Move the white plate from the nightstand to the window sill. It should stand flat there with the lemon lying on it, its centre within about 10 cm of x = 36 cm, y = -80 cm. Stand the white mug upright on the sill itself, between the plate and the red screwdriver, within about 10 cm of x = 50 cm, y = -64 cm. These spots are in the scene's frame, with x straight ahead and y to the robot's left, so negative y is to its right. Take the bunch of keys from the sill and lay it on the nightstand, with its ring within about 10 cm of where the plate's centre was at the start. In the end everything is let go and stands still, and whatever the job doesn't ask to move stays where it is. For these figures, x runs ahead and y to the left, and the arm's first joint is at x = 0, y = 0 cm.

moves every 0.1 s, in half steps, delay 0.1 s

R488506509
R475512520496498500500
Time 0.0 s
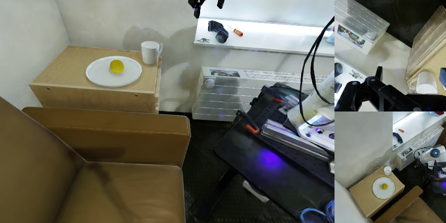C547 R536545402509594532414524455083e629440331

R455522534494496500494
R434530552492496501494
R422536565492494501491
R415540570490494502500
R411542571489492500492
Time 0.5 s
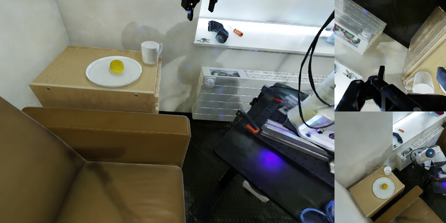C547 R529549407508595529414522453073e622441340

R411542571489492500495
R410540572489492500492
R411540571490492502500
R414538573489492500493
R414538573489492500500
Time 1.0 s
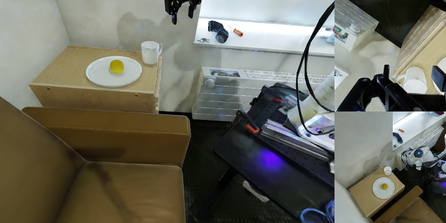C547 R515557417507597522416518449064e610445357

R416536572489492500492
R418536571490492497500
R421536570490492497492
R421536570490492497500
R421538570490492495493
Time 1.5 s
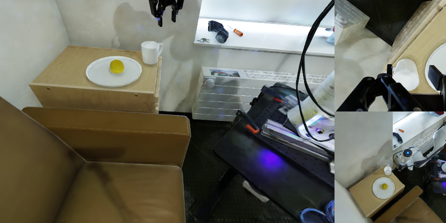C547 R501564428504599516417512445052e599454372

R421538570492492495500
R419540569492492495493
R418542567492492496500
R420548566490492497494
R428548563492492496500
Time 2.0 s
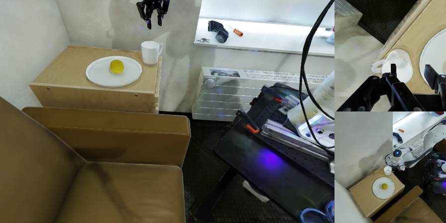C547 R488571438504599510419509442044e589467383

R445538553494494496500
R453536545494494496500
R459530539497494497500
R464526535497494497500
R469522531499494496500
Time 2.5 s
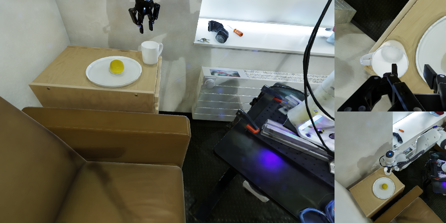C547 R480579444504600505421506439042e581480389

R477516525499496496500
R483514523
R486512520
R488510519500496496500
R490510519499494496500
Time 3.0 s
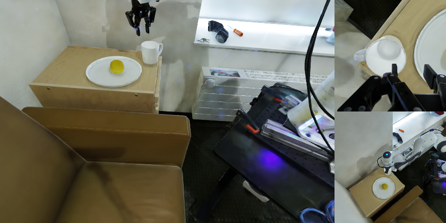C547 R477582446504600504421505439042e578487391

R490512519499494496500
R493510515
R494506513
R497500510
R499496509
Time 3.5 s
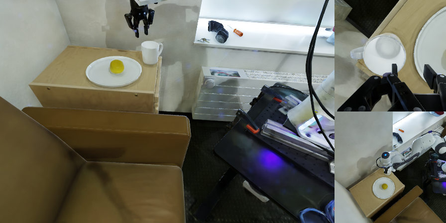C547 R475585448504600502422504438042e576491391

R501494508
R503494507
R502496506
R501498504
hold
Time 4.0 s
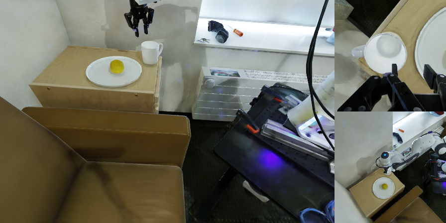C547 R475584448505600503423506437042e575492391

hold
hold
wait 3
R502514499
R504528499
R506554498
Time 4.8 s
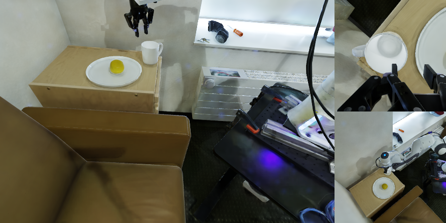C547 R475585449506600503423506437042e575493391

R506572498
R502580499
R500580500
R497572499
R496562500504500505500
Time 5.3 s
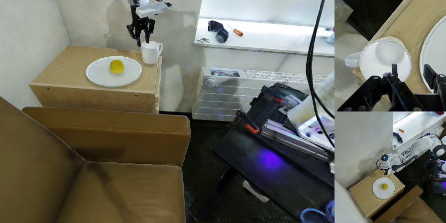C547 R477598448507600501423506437042e574497392

R496544500506502504500
R496528501506502504500
R496514501503502503500
R496508501
R496504501503502503460
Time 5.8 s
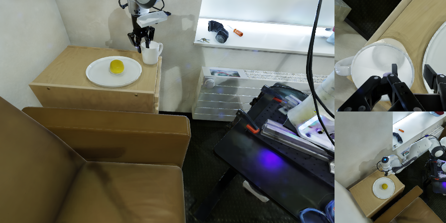C547 R477604448507600502423506436042e573501393

R496504501503502503460
R496504501503502503460
R496504501503502503469
R496504501503502503478
R497504499503502503487
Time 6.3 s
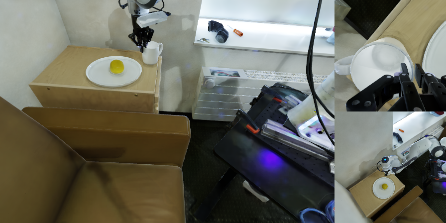C547 R476604448506600503423506436006e573501393

R501502497503502501494
R503502497503502501494
R503502497500502500494
R503502497
R504502499
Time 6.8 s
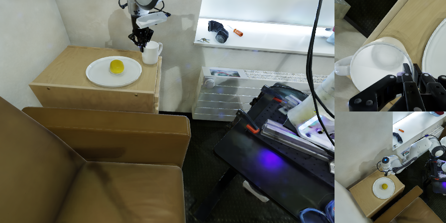C547 R476604448505600504423506437006e573500393

R504502499
R504502499
R504486499
R504472499
R504432499
R504394499
R501380497
R504380492
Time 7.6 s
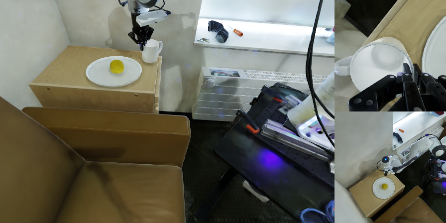C547 R475597450504600505422506438006e574497392

R508408488
R510438488
R510460488495498498494
R508470488495498498494
R507470489
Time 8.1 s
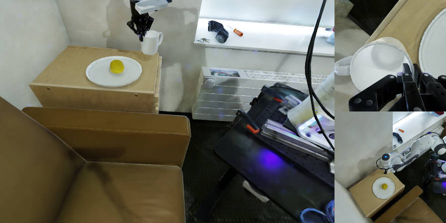C547 R476591449504600505422507438006e575492391

R503466490
R502466493
R502472495
R504484499
R502498499
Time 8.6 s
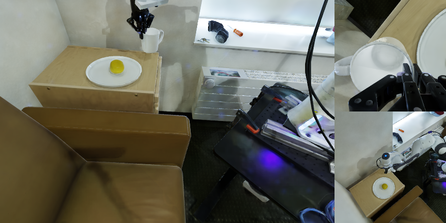C547 R476586448505600504422506437006e576491391

R501508502
R499510503
R498508501
R496506501
R494506502
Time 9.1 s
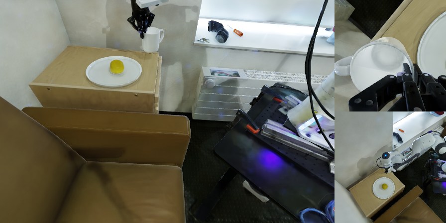C547 R477587448505600503423506437006e576490391

R494504502
R494504502
R495502504
R493502505
R493500505
R493500505
R510496509
R526494512
R554490518
R580484521500498500494
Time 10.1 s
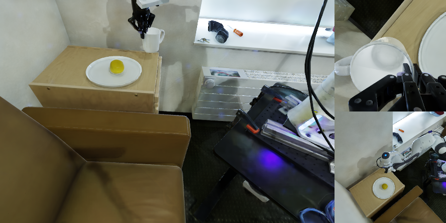C547 R478587450505600503422506437006e578489392

R601478518
R612472514500496500494
R616468508
R618468503501494497494
R620470500
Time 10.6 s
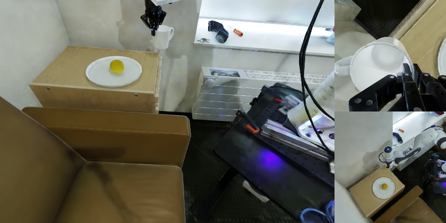C547 R495585458504600503423505436006e588480394

R617472499
R615472500
R615474500502496499494
R615472500
R613472500503494501494
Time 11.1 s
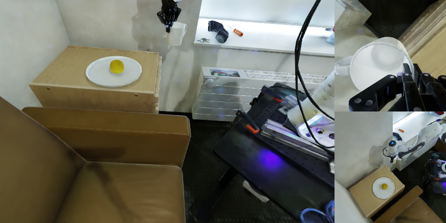C547 R511582462505600503424506435006e597471394

R614472502
R612472503
R611474506
R609476506502496499494
R607476507
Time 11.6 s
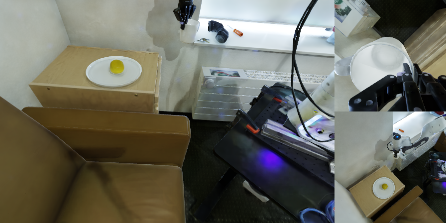C547 R529579467505600503426505433006e606463392

R605476508
R604478510503496501494
R603478513
R604478515503496501494
R603480517
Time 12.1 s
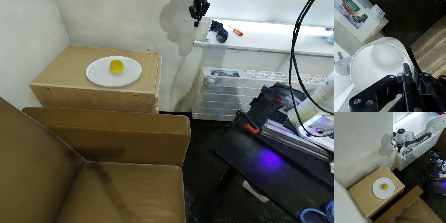C547 R547577472504600502427505432006e614459390

R601480520504496499494
R599482521504496499494
R598482521504496500494
R598482523
R597484526504496500494
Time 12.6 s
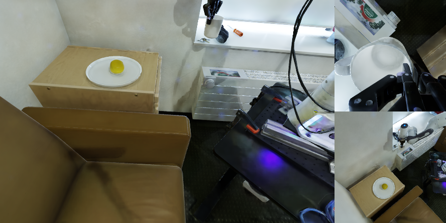C547 R564575479504600502428505431006e619456389

R597484526
R593486527502496499494
R591486528
R590486530503496501494
R590486535
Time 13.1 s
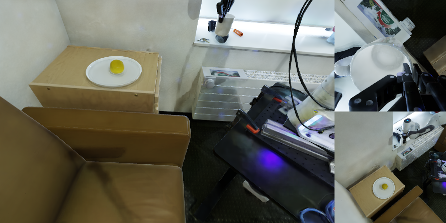C547 R583575487504600502430505429006e625456389

R587486540504496500494
R586486542
R581488546
R580490549503496501494
R577494552
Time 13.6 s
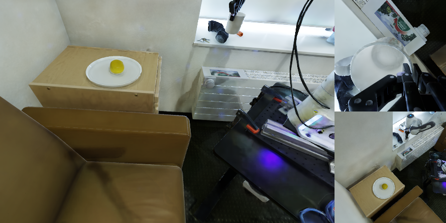C547 R598573494505600504431506428006e629456390

R578500554
R577502557500496500494
R577504557
R577504559
R577504559498496501494
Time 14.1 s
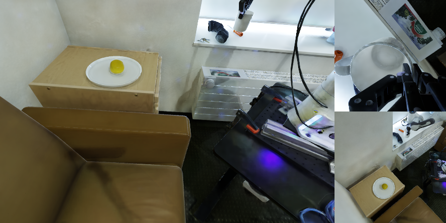C547 R614573505504600505432507427006e634460395

R577504559
R576504561
R576506561497496499494
R574506562
R575506564
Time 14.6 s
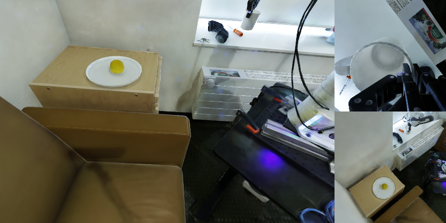C547 R627574515504600505434507426006e638466400

R575506564498496501494
R576506566
R576508566
R576516566
R575524564498498501494
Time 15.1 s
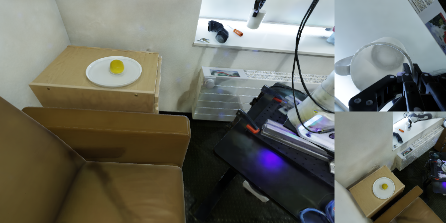C547 R642575525504600505435507424006e642475407

R570542557
R566556550
R553574538
R545584528497498499494
R529580519
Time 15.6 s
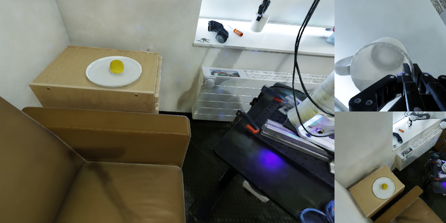C547 R653586532503600504435505424006e646486413

R516570515
R510548515
R508528516
R507512514
R509510512
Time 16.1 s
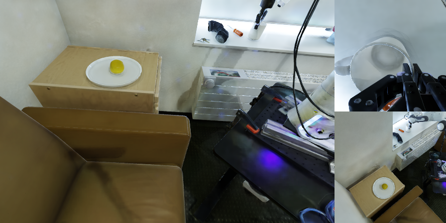C547 R654595533502600503435504424006e647493416

R508510510503498497538
R508510510503498497538
R507510508503498497537
R507512506503500497528
R506514504503500497520
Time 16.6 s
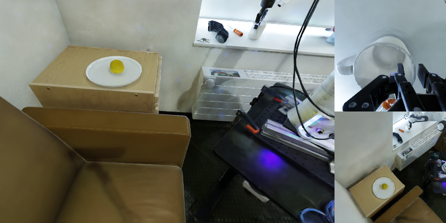C547 R655595534502600504436504423032e647494416

R505514502501500497512
R504510500
R504504499
hold
hold
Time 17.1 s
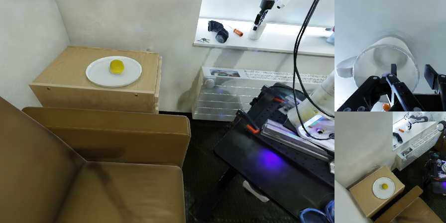C547 R655597534503600504436505423044e647494416

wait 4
R499482498
R499464498
R499424496
R497390493
R497388486
R494400483
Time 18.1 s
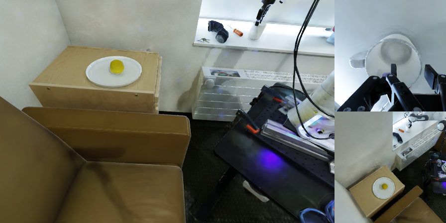C547 R657585536505600507436508424044e647491415

R490438480494500502500
R489472481493500503500
R489494481493500505500
R489504483493500505500
R492502484495500504500
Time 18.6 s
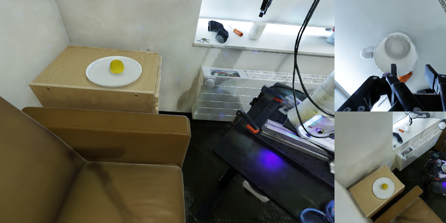C547 R657577536506600507436509423044e646487414

R492502484495500504500
R491502486495500504500
R491500488
R495500491
R498498494
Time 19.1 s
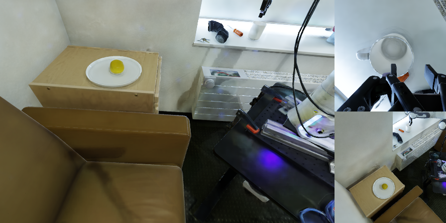C547 R655578534505600504436506423044e646487414

hold
hold
hold
hold
hold
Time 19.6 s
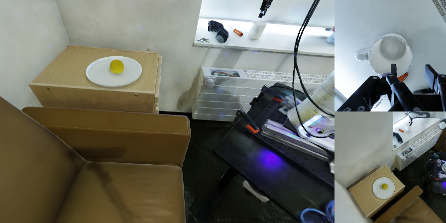C547 R655578534504600504436506424044e646487413

hold
hold
hold
hold
hold
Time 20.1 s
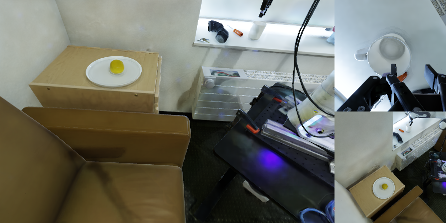C547 R655577533504600504436505423044e646486413

hold
R490500491499504503500
R479500478498508505500
R460500455493514511500
R447498439490520514500
R439494427489524517500
R436492421489526517500
